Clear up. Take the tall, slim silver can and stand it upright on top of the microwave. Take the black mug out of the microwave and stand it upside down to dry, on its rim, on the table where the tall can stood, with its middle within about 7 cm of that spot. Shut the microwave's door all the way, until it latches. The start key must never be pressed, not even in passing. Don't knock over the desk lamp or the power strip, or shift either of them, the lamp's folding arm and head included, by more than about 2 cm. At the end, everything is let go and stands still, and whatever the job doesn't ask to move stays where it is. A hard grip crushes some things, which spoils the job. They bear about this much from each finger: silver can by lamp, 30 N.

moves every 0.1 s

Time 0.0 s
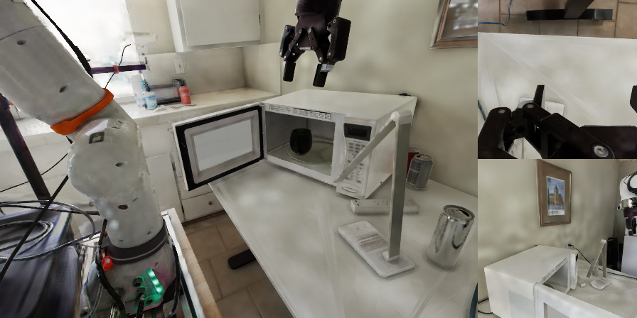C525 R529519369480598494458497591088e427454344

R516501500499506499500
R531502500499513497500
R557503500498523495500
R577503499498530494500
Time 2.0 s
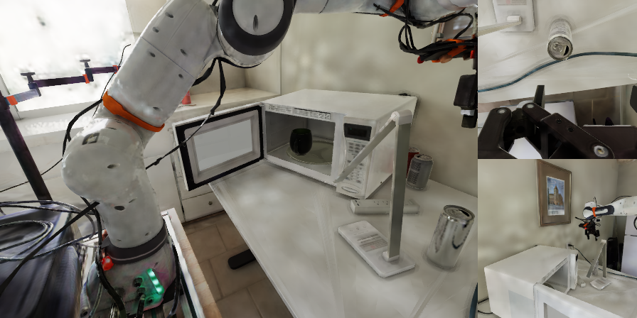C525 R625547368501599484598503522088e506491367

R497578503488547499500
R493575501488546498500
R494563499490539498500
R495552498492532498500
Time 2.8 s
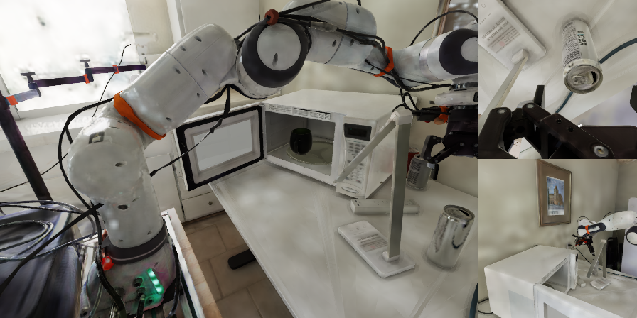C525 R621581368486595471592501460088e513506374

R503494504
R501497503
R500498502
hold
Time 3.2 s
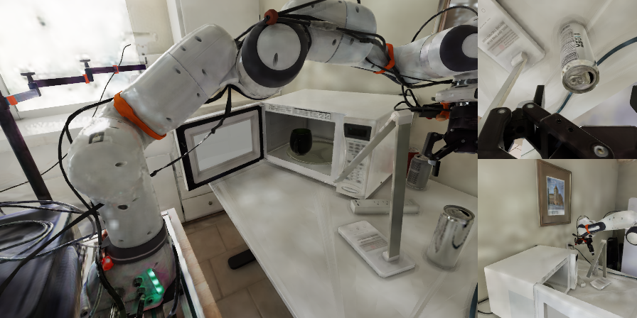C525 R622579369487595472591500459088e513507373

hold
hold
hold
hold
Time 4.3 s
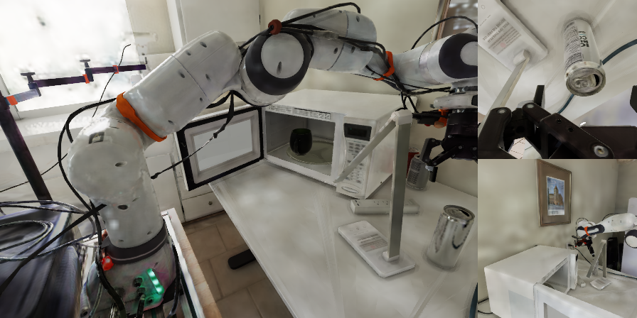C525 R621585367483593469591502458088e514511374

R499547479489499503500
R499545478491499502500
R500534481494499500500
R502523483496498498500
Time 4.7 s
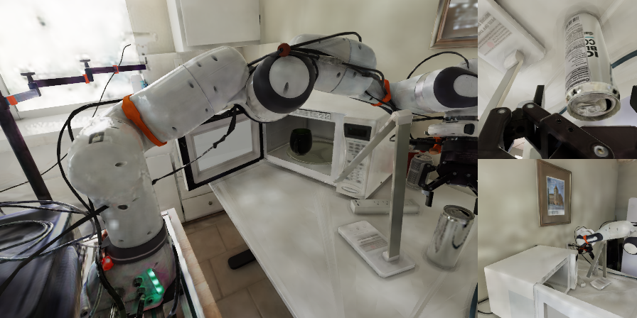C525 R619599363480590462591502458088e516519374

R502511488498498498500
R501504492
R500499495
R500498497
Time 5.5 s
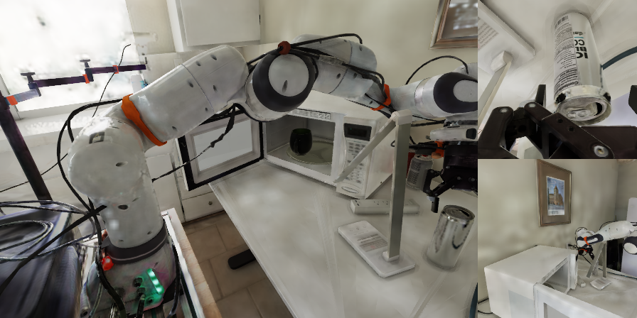C525 R621599361483590460591499459080e516518374

R493503498500500502471
R494505498500500502482
R496505498500500501491
R498504499
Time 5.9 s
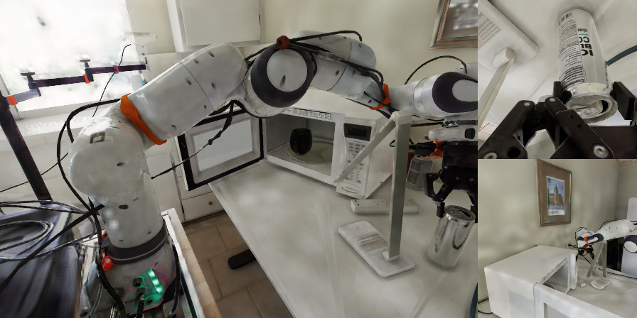C525 R620599360482590459591499459057e515517375

R499504500
R499504500
R499504500
R500504500
R500504500
R500504500
R500504500
R500504500
R500490500
R500477500
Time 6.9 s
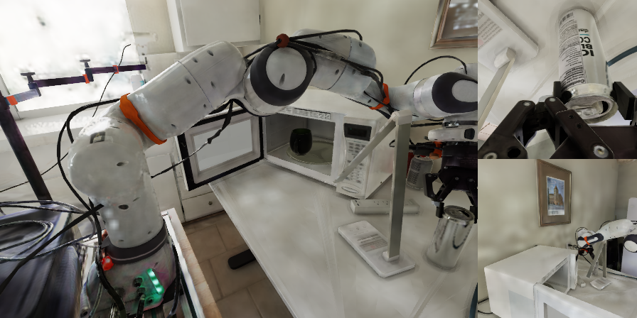C525 R620599360482590460591500459057e515515375

R500454500
R500433500
R499428500
R500432500
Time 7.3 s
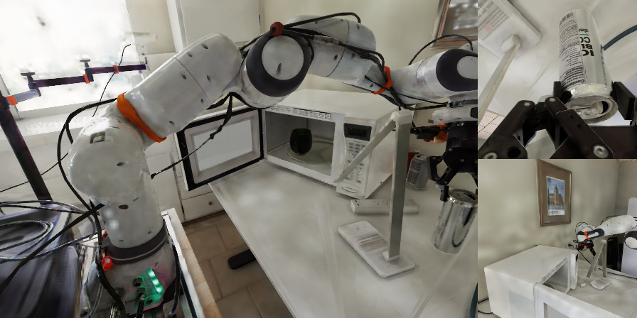C525 R620586361482590461591499458057e514511375

R501454498
R501475496
R502489495
R501494495
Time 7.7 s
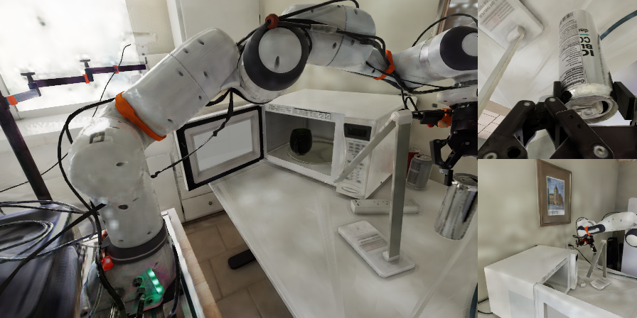C525 R619578361483591461591500458057e513508374

R502494495
R502494496
R504493497
R507493499
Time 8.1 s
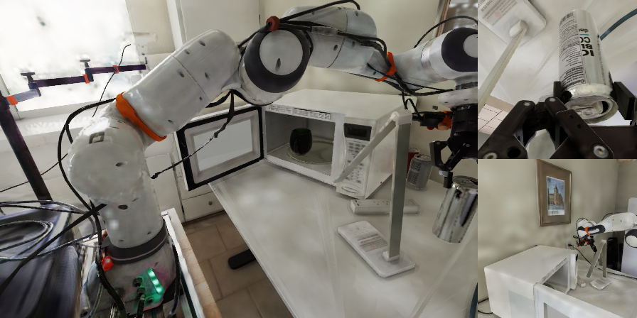C525 R618579360480590460591502458057e514510373

R508492502
R507492503
R505494504
R502496502
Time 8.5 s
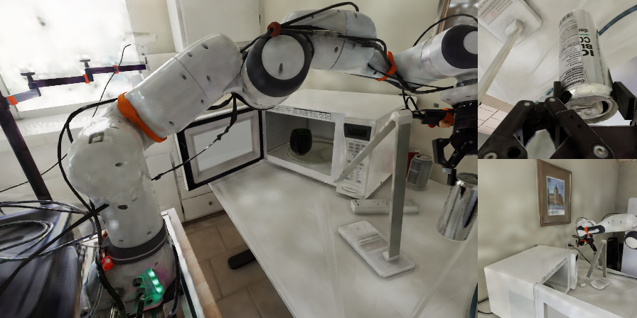C525 R620577360482590459591500459057e514511373

hold
hold
hold
hold
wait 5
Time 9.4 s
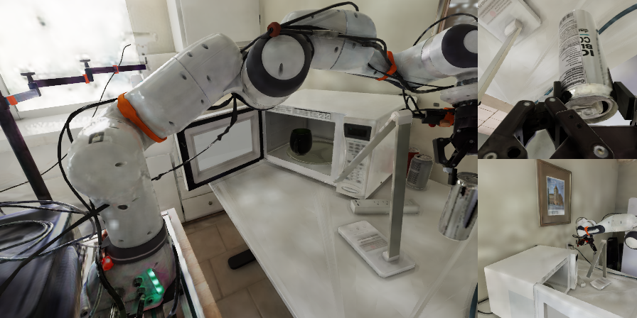C525 R620577360482590459591500459057e514512373

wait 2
R500499502
R501499502
R501499502
R502486512501493500500
R504473521501485500500
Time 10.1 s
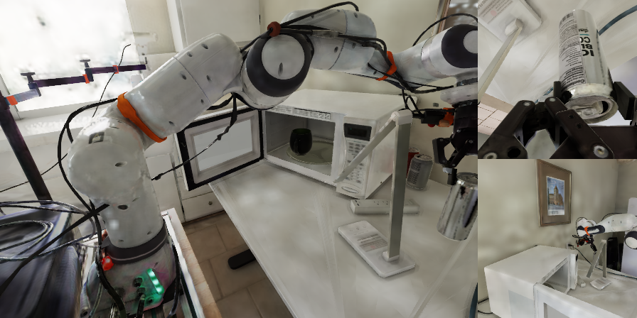C525 R620577360482590459592500460057e514511373

R506452537501474500500
R506437546499466500500
R505427552499462500500
R503425553499460500500
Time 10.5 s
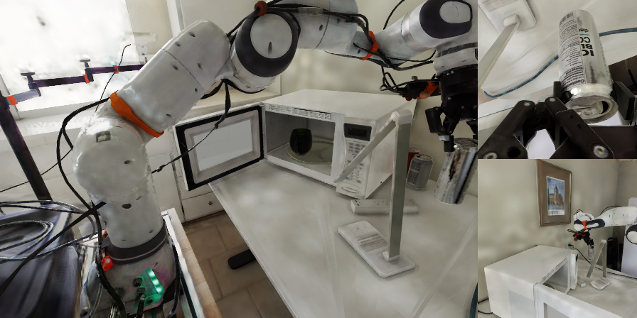C525 R624558375498590457600499494057e509502379

R503427552499459501500
R504430549499458501500
R505432549498458501500
R505434549498457500500
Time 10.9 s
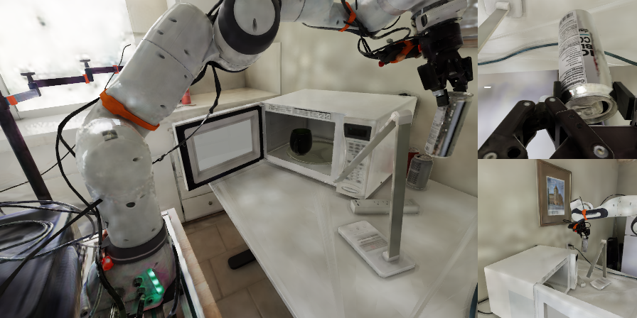C525 R625536392516591461593499537057e501491383

R502437554498454500500
R498440559498451500500
R487450565498446500500
R479458569498442500500
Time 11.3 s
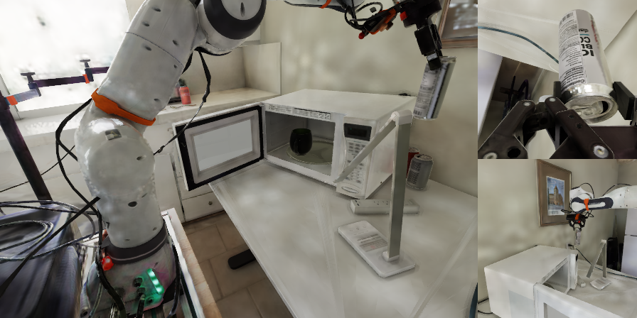C525 R626519409532590472568498573057e495484384

R466474570497440500500
R455486570497439500500
R447496568497439500500
R443503568498438500500
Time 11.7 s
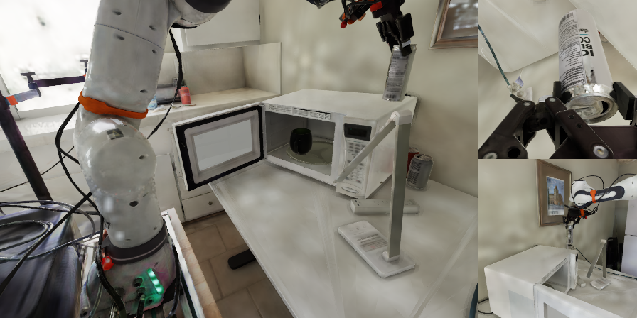C525 R615512437543590499504499600057e482471380

R452516551499451500500
R464527533499464499500
R481530512499479499500
R493529501500489499500
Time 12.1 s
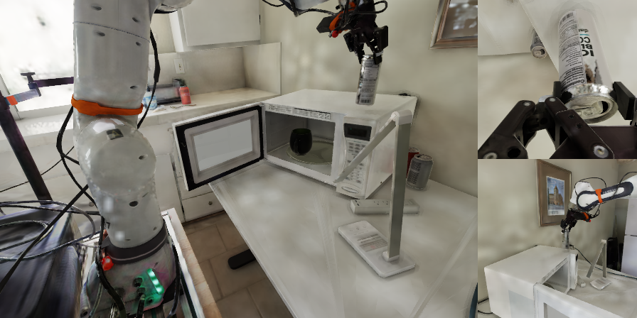C525 R603518449540590514467500594057e475465376

R500521496500496499500
R502514495
R502507496
R502506496
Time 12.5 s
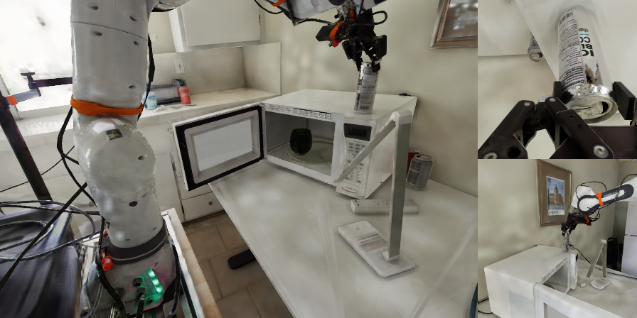C525 R603522449541590515465500594057e474464375

R502506497
R503506497
R504506497
R504506497
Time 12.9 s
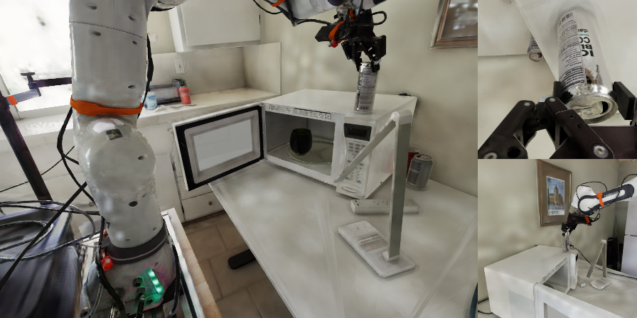C525 R602522449541590516465500594057e473464375

R504506497
R504506497
R503506497
R502506498
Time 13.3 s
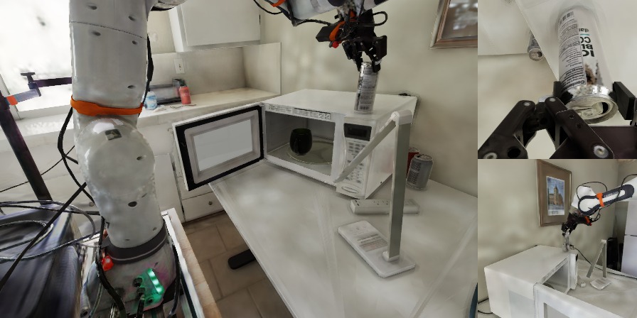C525 R603523449541590516465499594057e474464375

R502505498
R502505498
R502505498499500501531
R502504498499500501531
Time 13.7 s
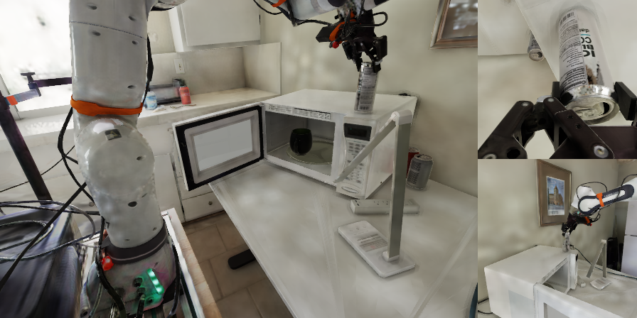C525 R603523449541590516465500594059e474464375

R502502498499500501529
R503496501500500500519
R498481501500500499510
R493470500
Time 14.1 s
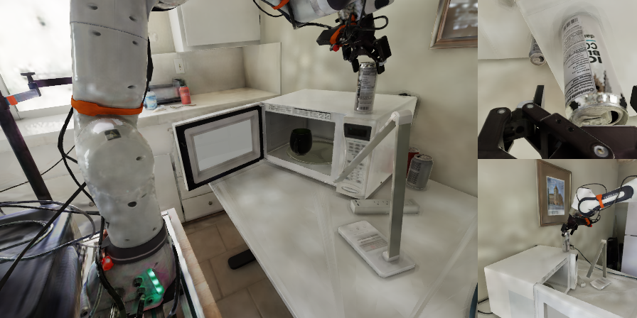C525 R603525448540590515465500594088e473464374

R474467493503501503500
R456467487505502508500
R436488481509504515500
R422508477512505520500
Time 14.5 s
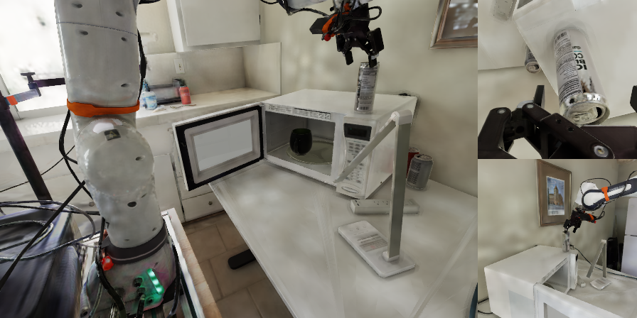C525 R595520446535592518467494594088e469461371

R415527477515506524500
R413537478516506526500
R415543488519509530500
R418546498521511533500
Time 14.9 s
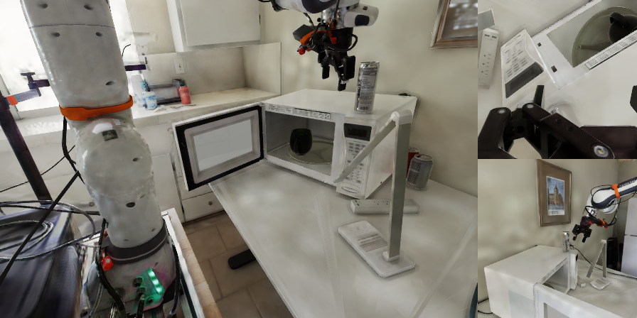C525 R569533441508594534481468593088e459456363

R426547511524515537500
R434548520526517539500
R444546527527520540500
R453544531527522540500
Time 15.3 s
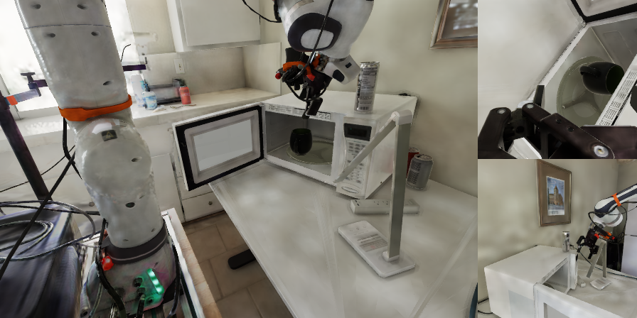C525 R548551447480579559516444581088e458456362

R463541534526524540500
R470538535526526539500
R480536536525528538500
R488535537525530537500
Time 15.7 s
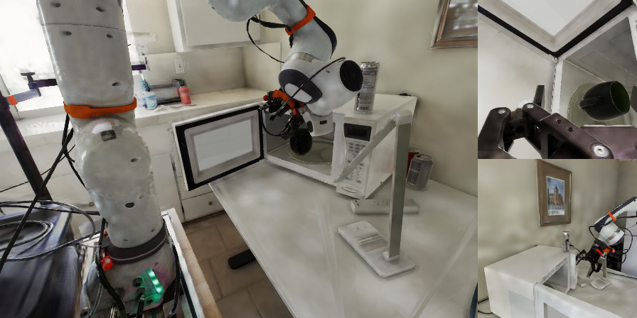C525 R537564455473554580555440559088e465458365

R498534538524533536500
R506534539523535535500
R515537539521537534500
R522539539520538532500
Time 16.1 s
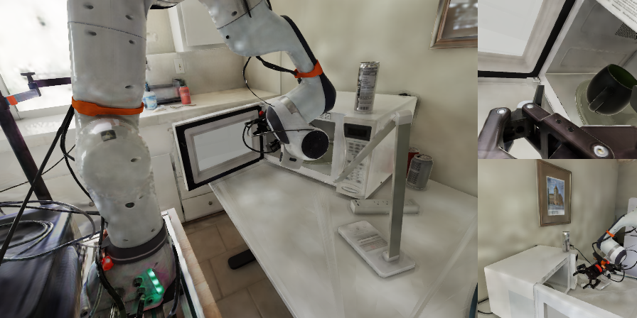C525 R536579466496526597592462513088e475465374

R531542537518540531500
R537545536517541529500
R536539532514536524500
R533532529512529519500
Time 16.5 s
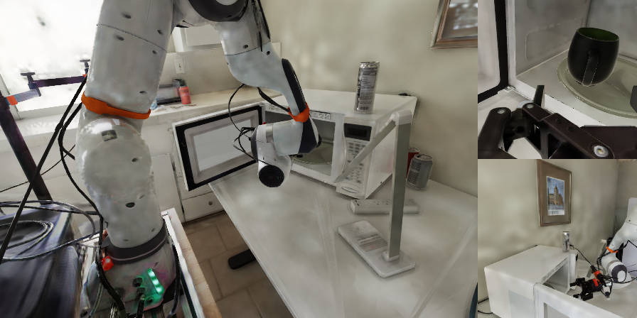C525 R542595473531518593595491470088e484473382

R527515524509518511500
R524501519507509505500
R520492515506504502500
R518488512505502501500
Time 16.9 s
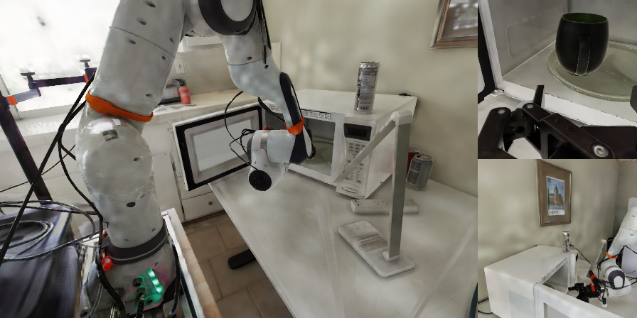C525 R544600476540518590592498460088e487477386

R516488511505502501500
R515488511505501501500
R512491510504501500500
R507495507503500500500
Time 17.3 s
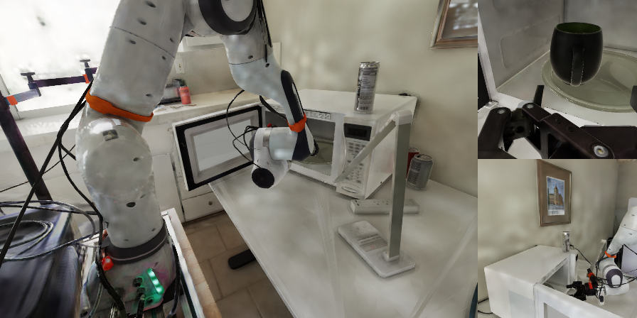C525 R548597478541515590591500459088e487477386

R503499504
R500502502
R499502500
hold
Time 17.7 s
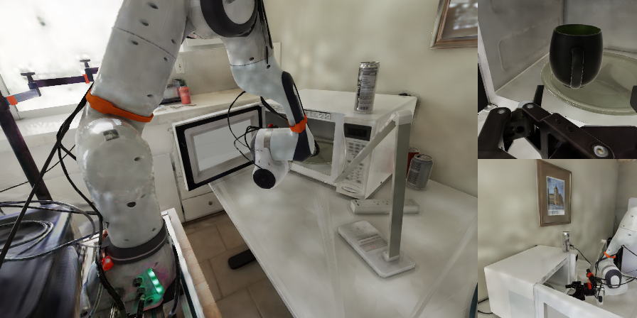C525 R549597479541514590591500459088e487478387

hold
R499498499
R499498500
R499498500
R499498500
R499498499
R499498499
R499498499
R499498499
R499498499
R499498499
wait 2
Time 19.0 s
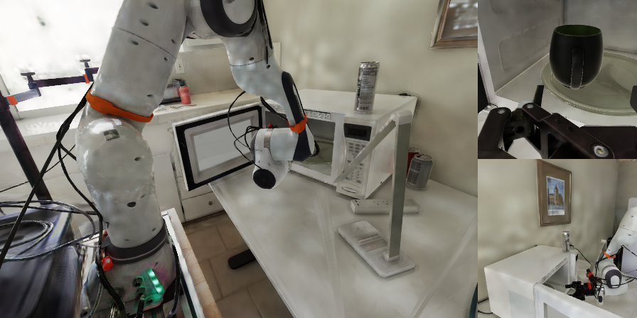C525 R549597479541514590591500459088e487478387

hold
hold
hold
hold
hold
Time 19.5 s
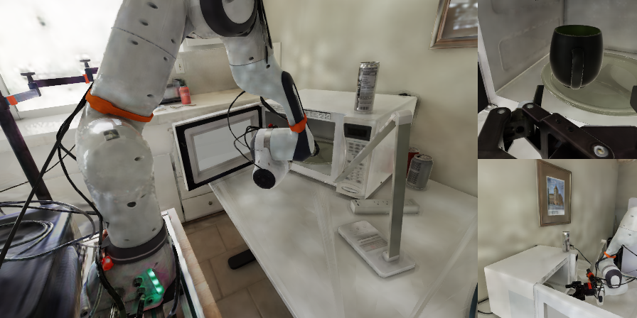C525 R548597479541514590591500459088e487478387

hold
hold
hold
hold
R507504510500500500474
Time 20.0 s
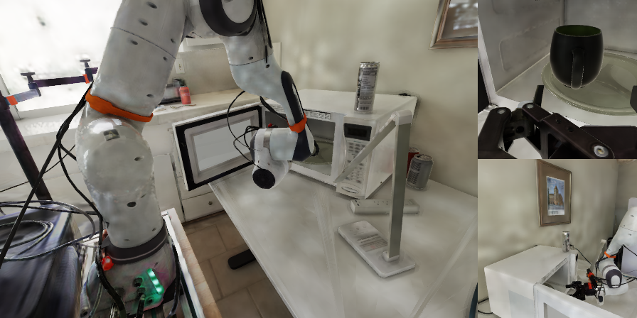C525 R548597478541514590591500459087e487478387

R513507519500500500474
R523511533500500500477
R531518546499500501487
R532522551
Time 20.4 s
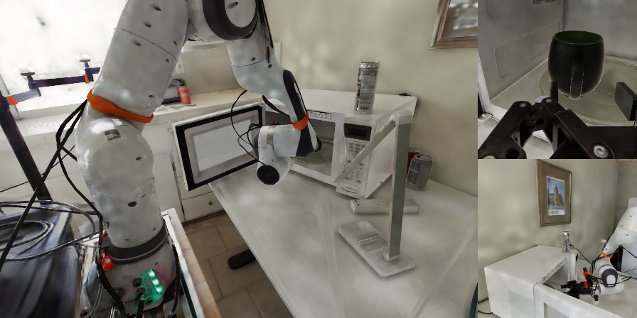C525 R552596485540513591592499460062e488480389

R531525552e524540521
R528525549e523540519
R528524546
R526521538500503502500
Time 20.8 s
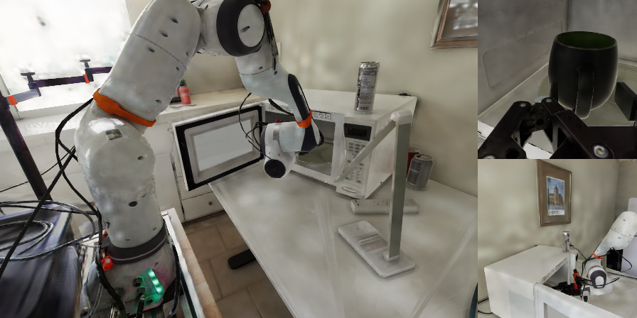C525 R557598496539514591592499461062e491487393

R523519531500503502500
R517517521500503502500
R512515515e512520504
R509513510e510515502
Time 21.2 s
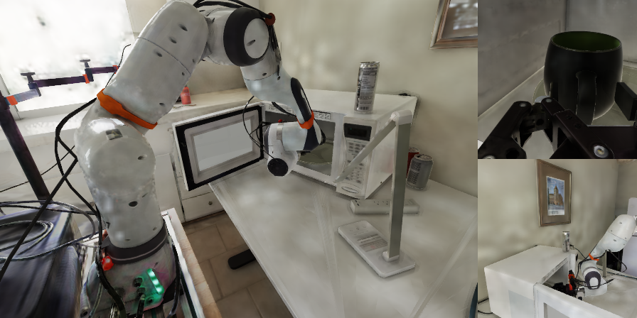C525 R561600502539513591592499460062e493491396

R508512507
R508511504
R508511503
R507509503500502500460
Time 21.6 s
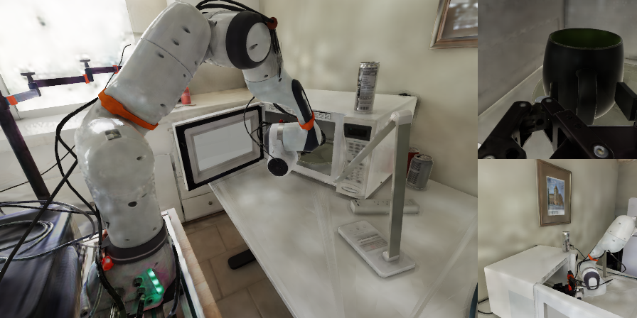C525 R562602504540514591591501459061e494493396

R505507503500501500460
R503504502500500499460
R501501501499500499460
R500499500499500499461
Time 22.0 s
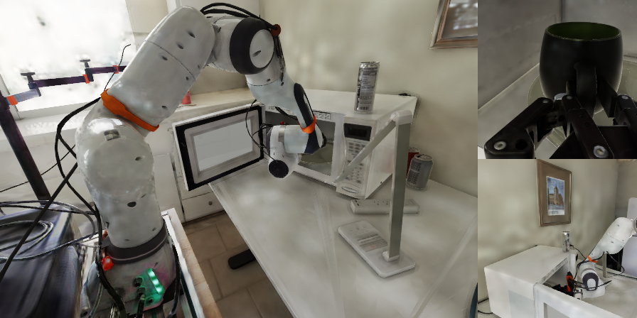C525 R563604504541514590591501459025e496495396

R499498500500500500470
R498498500500500500480
R498498500500500500483
R498498500500500500483
R498498500500500500483
R498498500
R498498500
R498498499
R498498499
R498498499
R498498499
R498498499
R498498499
R498498499
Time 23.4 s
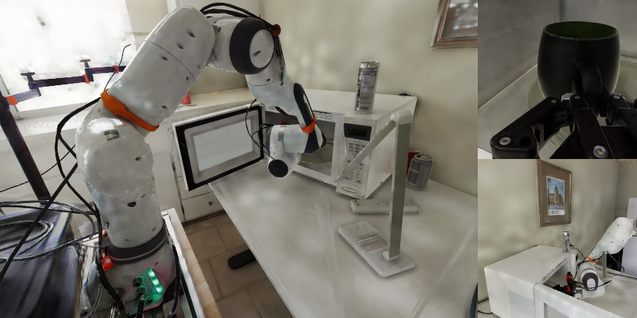C525 R563604504541514590591500458018e496495396

R499498499
hold
hold
hold
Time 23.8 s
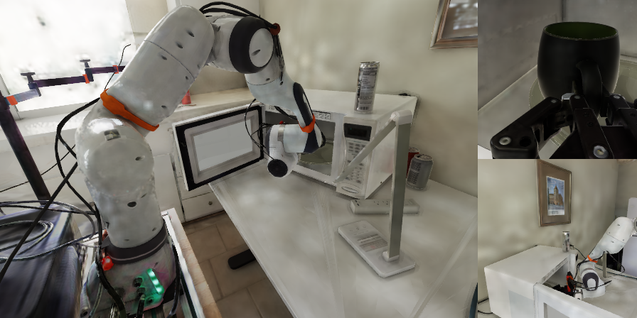C525 R562603504541514590591500459018e495494396

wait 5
R500492498
R498484497
R483480479499499497490
R470476461498499494490
